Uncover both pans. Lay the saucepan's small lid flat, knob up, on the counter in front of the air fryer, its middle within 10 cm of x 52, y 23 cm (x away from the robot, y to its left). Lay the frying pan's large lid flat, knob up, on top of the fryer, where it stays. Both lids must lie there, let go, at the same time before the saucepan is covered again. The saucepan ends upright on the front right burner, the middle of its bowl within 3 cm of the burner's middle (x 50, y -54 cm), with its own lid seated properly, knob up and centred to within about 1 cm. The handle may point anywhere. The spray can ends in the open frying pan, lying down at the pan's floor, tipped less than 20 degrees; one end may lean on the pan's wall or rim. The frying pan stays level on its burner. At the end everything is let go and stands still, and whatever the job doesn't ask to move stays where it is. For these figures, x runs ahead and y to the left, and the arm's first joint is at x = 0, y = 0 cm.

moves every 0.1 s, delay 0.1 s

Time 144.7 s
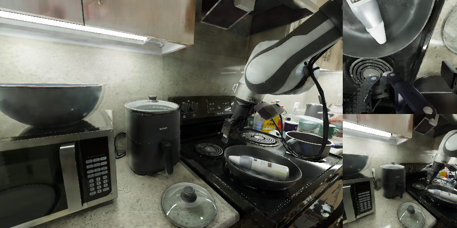C514 R558559380484596523423502436062e615452267

R449504461498493499500
R450511462498492499505
R451518464498492499505
R458536473498491499506
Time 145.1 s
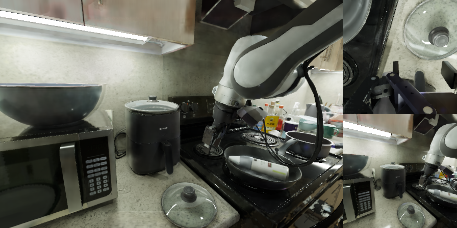C514 R534563361483597517433501426065e612452266

R464547479498491499500
R478549489498493499500
R486542495499495500500
R496519499
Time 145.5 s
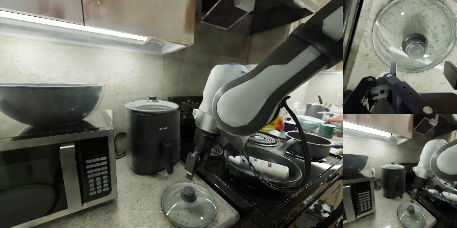C514 R521581353483598512442500418069e605455277

R499505499
R501496499
R502499498
R501502499
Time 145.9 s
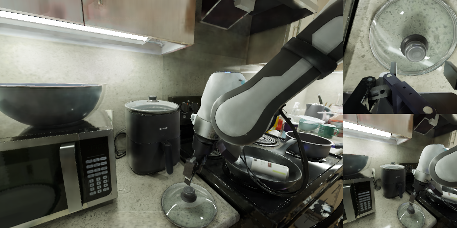C514 R520584353483598512443500418069e603456280

hold
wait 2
R499511500
R497521501
R496529503
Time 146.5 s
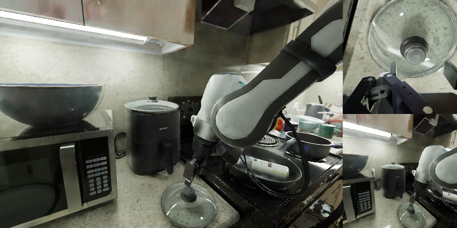C514 R520586352483598511443500418069e602456282

R496528505
R496521504
R496518503
R498509502500500499460
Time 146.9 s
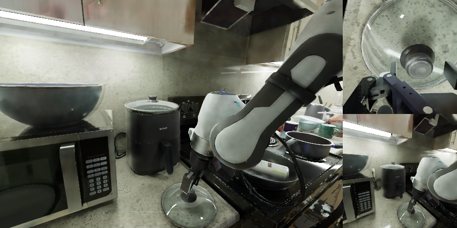C514 R519597353482598511443499418069e598460289

R500502502500500499460
R500497502500500500460
R501498500500499500460
R501500499500499500460
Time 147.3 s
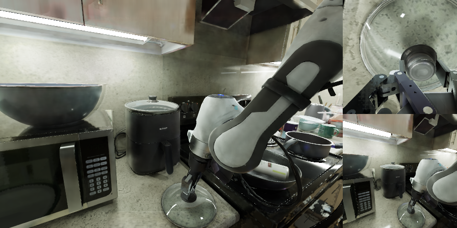C514 R518599354483598512443500418044e597461291

R501500499500500500460
R501500499500500500460
R500500500500500500460
hold
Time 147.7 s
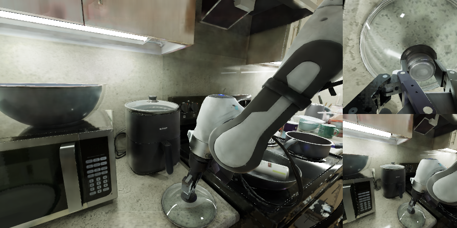C514 R518599354483598511443500418041e598461290

hold
R500486500500502500490
R500471500501504500490
R500448500501508500490
R500438499501510500490
R504435502501511500490
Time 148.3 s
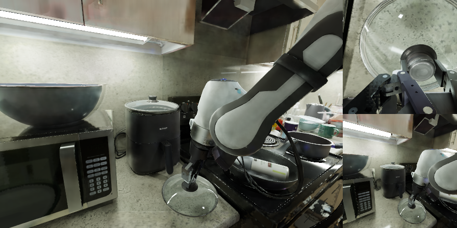C514 R519585354484598514437501422041e602457282

R508436506501512500490
R521444516501514500490
R530450523501515501490
R542467532501514501490
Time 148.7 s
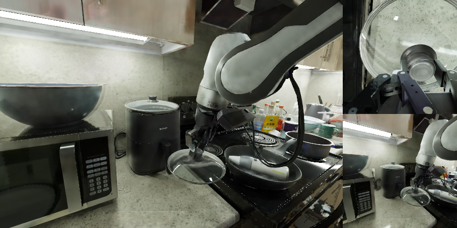C514 R523562357486597518425502433041e609453269

R546478534501512501490
R549490537501511500490
R550494538501510500490
R550496537501510500490
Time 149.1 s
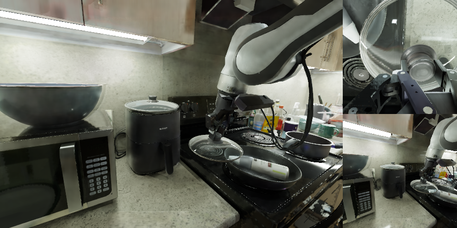C514 R545553373490597522413502451041e614452265

R550496538502510501490
R549496538502511501490
R550497537502511501490
R552497535501510500490
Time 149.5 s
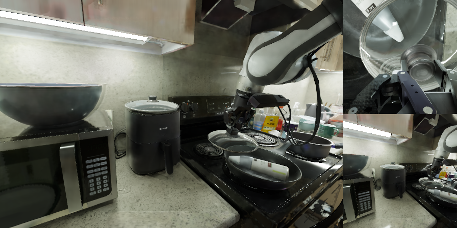C514 R567552388493596525406502466041e616452268

R553496534502510500490
R554496532502510500490
R554496531502510501490
R556497529501510501490
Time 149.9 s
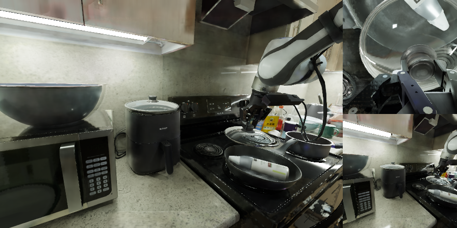C514 R590552401497596528402503481041e618453273

R556496529501510501490
R557495526501511500490
R557496524502511500490
R559496521502510500490
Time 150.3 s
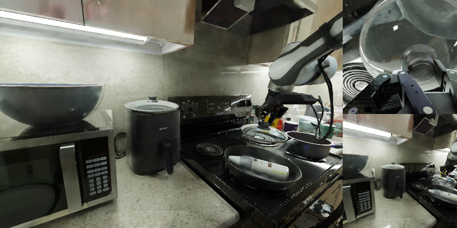C514 R615552412501596529400502497041e620454280

R559496521502510501490
R559496519501510501490
R560496518501510501490
R560496516501510501490
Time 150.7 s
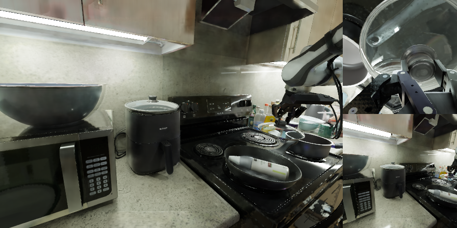C514 R638551418505595531401502510041e622455285

R561495516501510500490
R561496516501510500490
R560496516501510501490
R557499517502510501490
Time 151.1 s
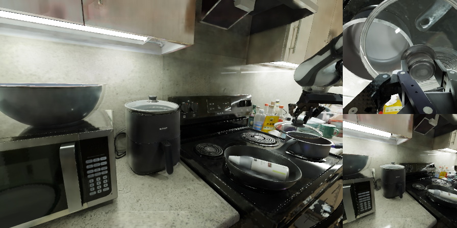C514 R667551425510595531404501528041e627460295

R555501518501509500490
R542506519501507500490
R533508518501506501490
R514503511501503501490
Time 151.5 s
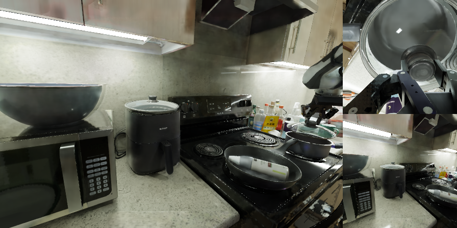C514 R688554431513594531408500539041e631465305

R503498505
R496494501
R499495501
R500497500
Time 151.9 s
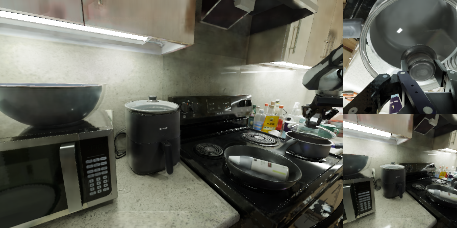C514 R690554433513594531409500541041e632468307

R500497501
R499498501
hold
hold
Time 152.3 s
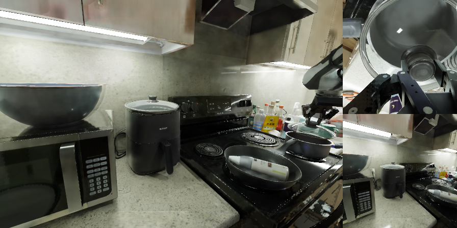C514 R690554433513594531409499541041e632467307

hold
R499508501
R498516502
R498520503
R500517503
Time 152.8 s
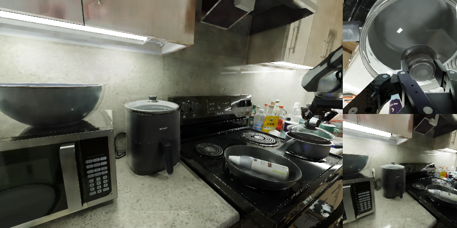C514 R690558433513594530409499541041e632468308

R499507499500500500490
R498502496
R498500495499500500490
R498501495498500501490
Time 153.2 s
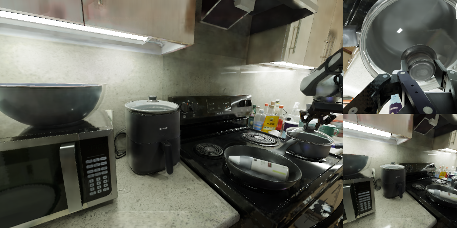C514 R689561433513594530409499541041e632469309

R500504498496500501490
R501505501495500502490
R502506504494500502490
R502506504494500503490
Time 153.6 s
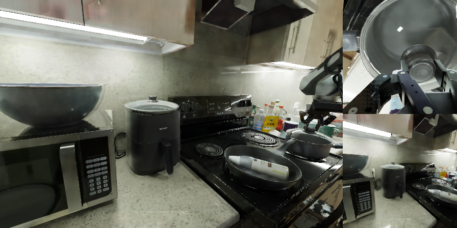C514 R689563432511596525409500541041e632470311

R501505504495500503490
R501504503496500502490
R501503502
hold
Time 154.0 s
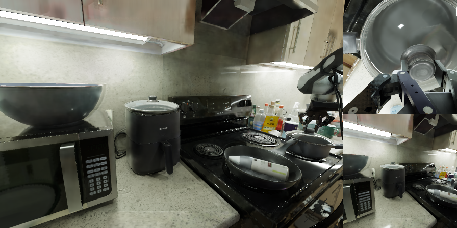C514 R689564433508598518409500541041e634474315

hold
hold
hold
hold
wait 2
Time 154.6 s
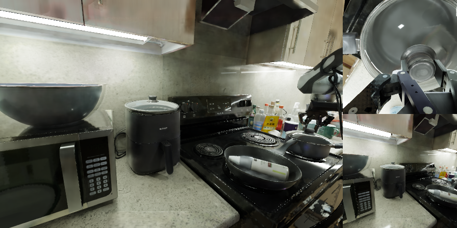C514 R689564433508598518409500541041e634474315

hold
R500501500500500500535
R500501500500500500535
R500500500500500500535
R500499500500500500527
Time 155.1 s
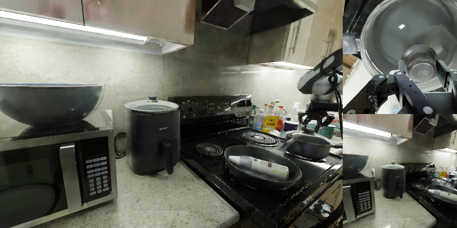C514 R689565433508598518409500541052e634474315

R499486498500500500520
R498475495499500501512
R496457492499500501506
R496448490
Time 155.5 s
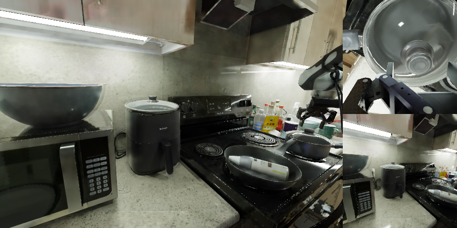C514 R689558432508598518409499541078e634472313

R495445490500500500508
R495446489500500500505
R497459492499501500506
R498469494
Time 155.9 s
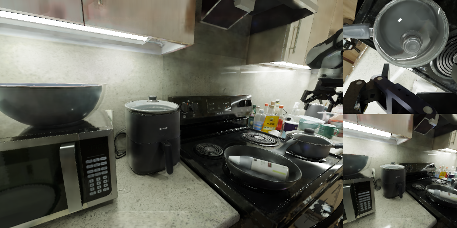C514 R688538429507598519409499541087e633467307

R499488498
R499497499
R500502499
hold
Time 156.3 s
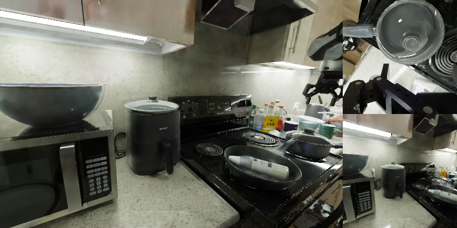C514 R687530427507598518409499541088e633467306

hold
hold
hold
hold
hold
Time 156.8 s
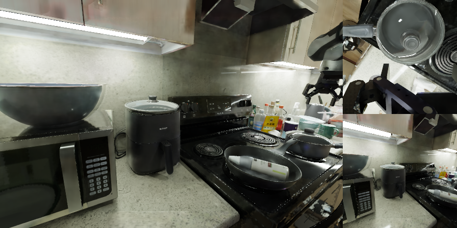C514 R687530427508598518409500542088e632467306

hold
hold
hold
hold
